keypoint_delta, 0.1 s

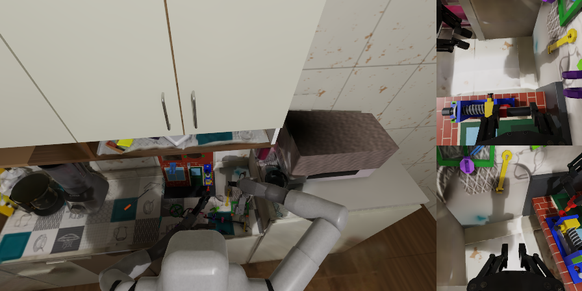R 99 1052 602, -23 83 51, -97 -21 -10, 17. L -32 1137 576, 55 -1 84, 1 100 1, 47. Camera 1231, 2 77 63, 100 -2 0

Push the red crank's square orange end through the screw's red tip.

R500500500504501501496499500 L498501502499456500500544500
